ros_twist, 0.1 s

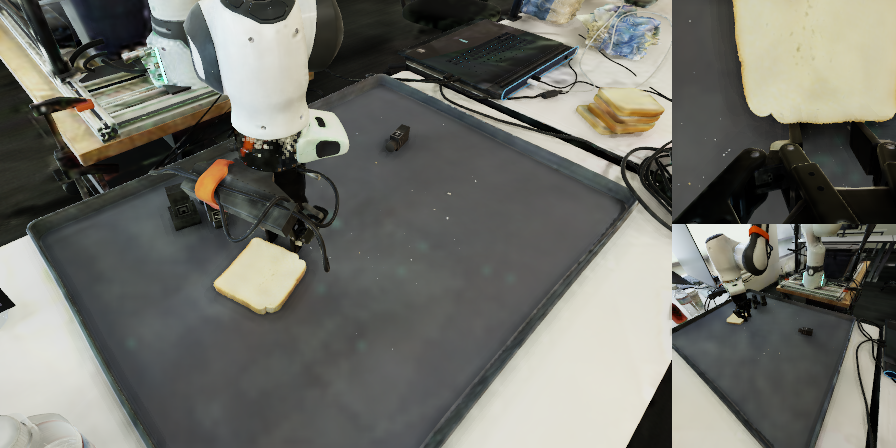R 546 -153 4, 0 0 -100, -94 -33 0, 41. Camera 893 -380 466, -50 48 -72, 67 74 3

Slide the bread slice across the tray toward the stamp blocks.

twist: {linear: {x: 0.018, y: -0.037, z: -0.003}, angular: {x: -0.03, y: -0.03, z: -0.09}}
gripper: {position: 0.041}
